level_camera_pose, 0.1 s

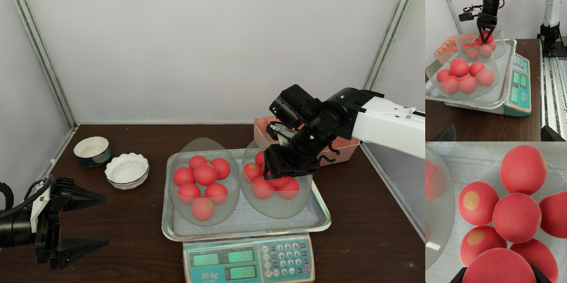R 156 470 448, -23 93 29, 95 15 27, 55. L -194 404 275, 90 30 32, 29 13 -95, 79. Camera 657, 0 64 77, 100 0 0
R539617362477593529595515527055 L451601319590530532529513405079

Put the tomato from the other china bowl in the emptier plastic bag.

R540618361477593528595515527054 L451601319590530532529513405080
